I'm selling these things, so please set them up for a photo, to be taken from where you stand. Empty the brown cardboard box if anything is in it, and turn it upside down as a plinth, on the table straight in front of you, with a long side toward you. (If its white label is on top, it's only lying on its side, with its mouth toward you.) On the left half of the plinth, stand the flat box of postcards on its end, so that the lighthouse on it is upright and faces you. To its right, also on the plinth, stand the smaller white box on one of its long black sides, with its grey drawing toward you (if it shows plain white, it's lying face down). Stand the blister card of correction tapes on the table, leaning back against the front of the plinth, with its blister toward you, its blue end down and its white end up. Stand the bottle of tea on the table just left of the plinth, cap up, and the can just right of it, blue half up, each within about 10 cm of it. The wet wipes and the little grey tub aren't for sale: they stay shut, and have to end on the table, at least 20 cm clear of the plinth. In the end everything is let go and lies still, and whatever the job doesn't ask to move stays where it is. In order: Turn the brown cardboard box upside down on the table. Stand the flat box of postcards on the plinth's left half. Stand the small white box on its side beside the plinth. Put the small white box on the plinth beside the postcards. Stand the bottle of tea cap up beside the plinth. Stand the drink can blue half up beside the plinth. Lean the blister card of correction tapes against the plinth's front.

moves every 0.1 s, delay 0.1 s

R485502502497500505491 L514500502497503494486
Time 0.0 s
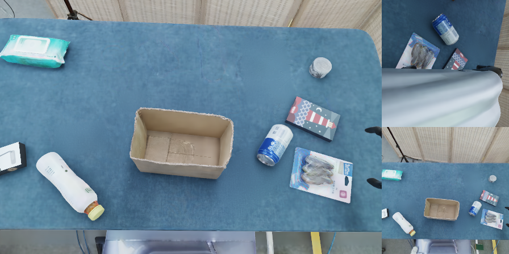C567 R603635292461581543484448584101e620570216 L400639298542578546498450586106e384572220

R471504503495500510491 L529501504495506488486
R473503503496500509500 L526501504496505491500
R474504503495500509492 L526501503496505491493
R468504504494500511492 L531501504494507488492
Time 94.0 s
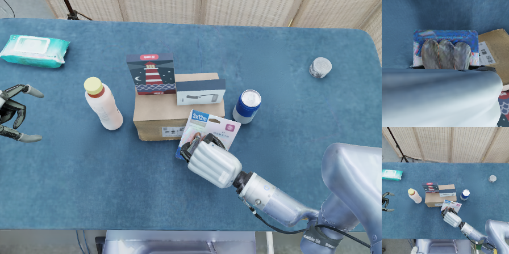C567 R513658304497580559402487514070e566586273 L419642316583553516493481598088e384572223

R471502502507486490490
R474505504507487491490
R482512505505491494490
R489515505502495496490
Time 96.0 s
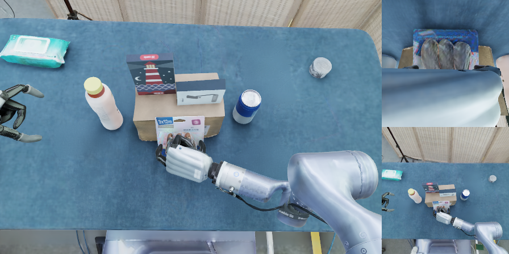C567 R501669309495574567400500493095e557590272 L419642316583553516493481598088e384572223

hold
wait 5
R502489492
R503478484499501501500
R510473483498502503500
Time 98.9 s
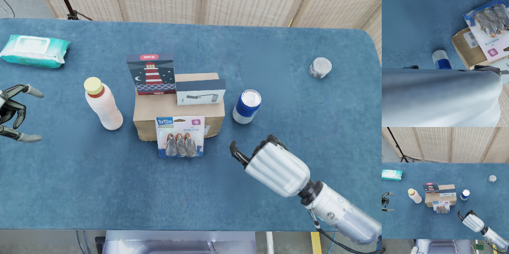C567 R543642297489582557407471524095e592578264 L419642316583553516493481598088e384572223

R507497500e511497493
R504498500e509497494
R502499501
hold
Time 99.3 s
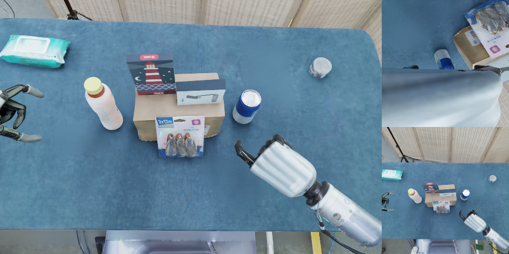C567 R545641297489582556408470526095e595578263 L419642316583553516493481598088e384572223

hold
hold
hold
hold
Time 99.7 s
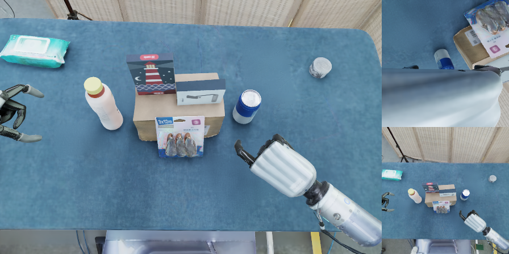C567 R545641297489582556408470526095e595577263 L419642316583553516493481598088e384572223

hold
hold
hold
hold
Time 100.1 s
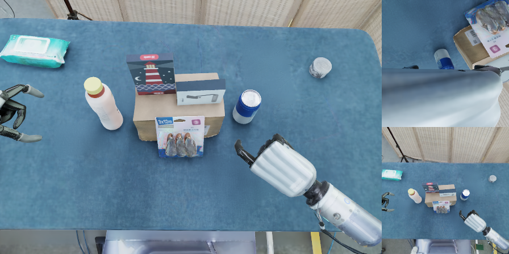C567 R545641297489582556408470526095e595577263 L419642316583553516493481598088e384572223

hold
hold
hold
hold
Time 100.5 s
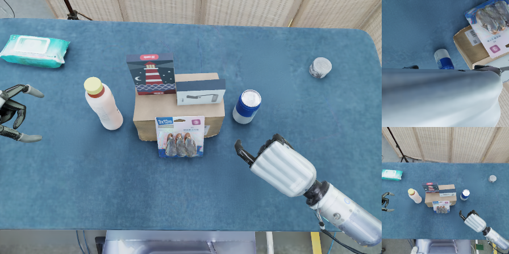C567 R545641297489582556408470526095e595577263 L419642316583553516493481598088e384572223

done
